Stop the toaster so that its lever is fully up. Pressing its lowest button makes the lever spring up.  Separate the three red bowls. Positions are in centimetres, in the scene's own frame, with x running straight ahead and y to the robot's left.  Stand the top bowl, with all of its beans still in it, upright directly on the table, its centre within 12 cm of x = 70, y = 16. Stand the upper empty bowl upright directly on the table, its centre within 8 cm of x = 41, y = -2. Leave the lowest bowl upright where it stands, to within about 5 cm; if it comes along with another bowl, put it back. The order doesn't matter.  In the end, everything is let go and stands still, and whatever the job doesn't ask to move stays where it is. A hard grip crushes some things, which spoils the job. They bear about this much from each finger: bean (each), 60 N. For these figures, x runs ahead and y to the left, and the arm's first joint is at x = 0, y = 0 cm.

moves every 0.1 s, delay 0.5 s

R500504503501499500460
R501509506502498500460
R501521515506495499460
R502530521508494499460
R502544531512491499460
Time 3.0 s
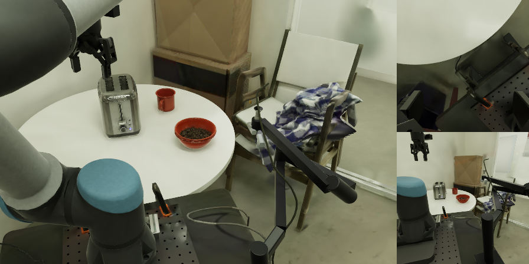C534 R435596456498600498590501456085

R503552536513489499460
R503560542516486498475
R504562544516486498490
R504564545517486498500
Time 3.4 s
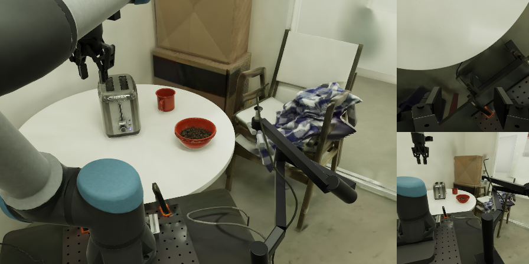C534 R435600460499600503592502460046

R504564544517487499500
R503563543517486499500
R503563543516486498499
R503564544516486498499
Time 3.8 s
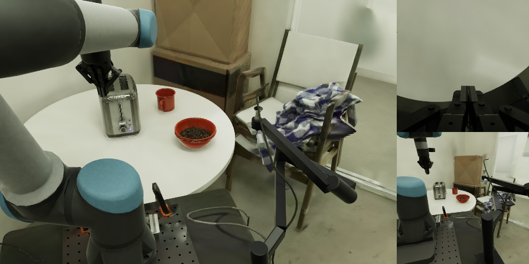C534 R437618474499598521597506475001

R503564543516487498499
R503562541516487499499
R503560540515487498499
R503550534513489499499
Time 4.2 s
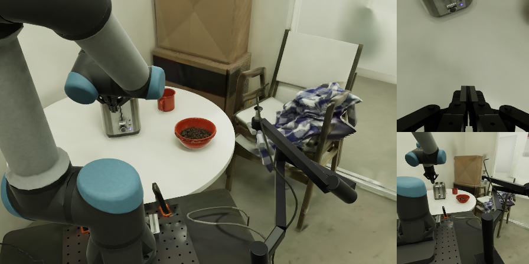C534 R438641491496590543600508494001

R503541528511491499499
R502526517507494500499
R502519511504496499499
R501508504
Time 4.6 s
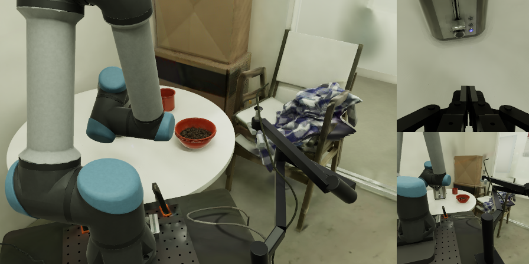C534 R439664508489580560599504513001

R501504501
hold
hold
hold
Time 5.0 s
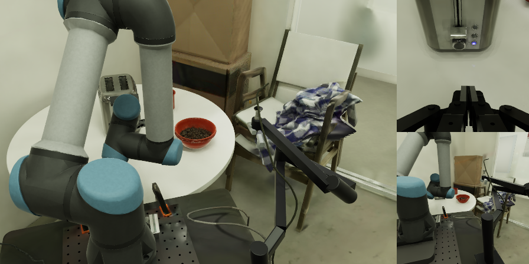C534 R440677518483571568597500524001

R500504502
R499507506
R499515515
R498520521
R497530532
R496535538
R495537542
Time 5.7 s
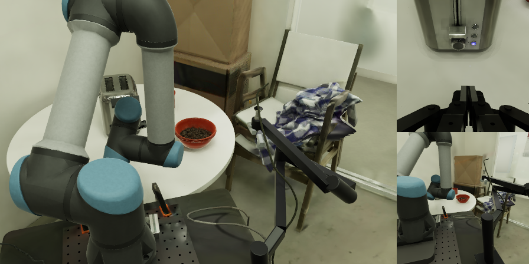C534 R440679519483571569597500524001

R494533541
R493523535
R492515530
R494508519
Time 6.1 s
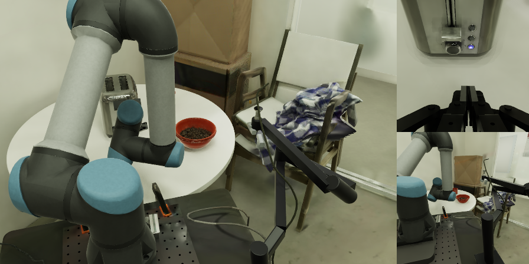C534 R440687528483571569597499524001

R495506513
R497503505
R498502502
hold
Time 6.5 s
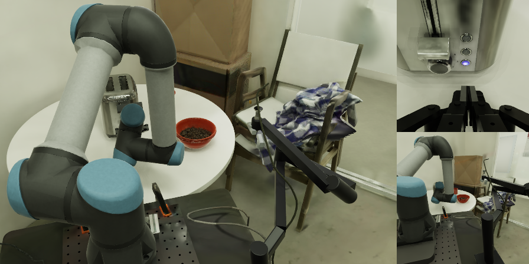C534 R439697543483571569597499524001

hold
hold
hold
R499501501
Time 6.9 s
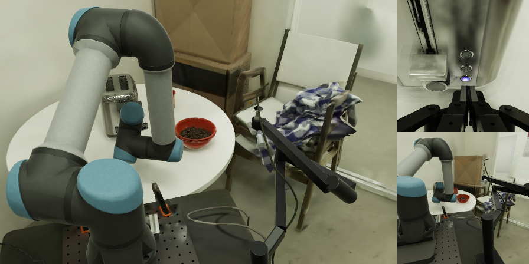C534 R438699547483571569597499524001

R498500502
hold
R499500501
R500500502
hold
R499500502
R500500500
hold
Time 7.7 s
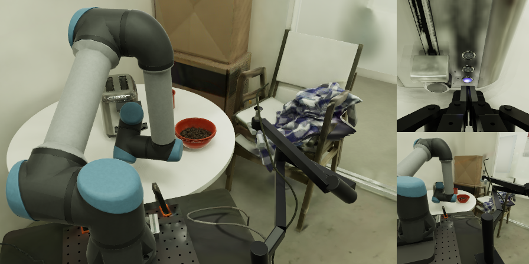C534 R437699548483571568597500524001

hold
hold
hold
R501498495
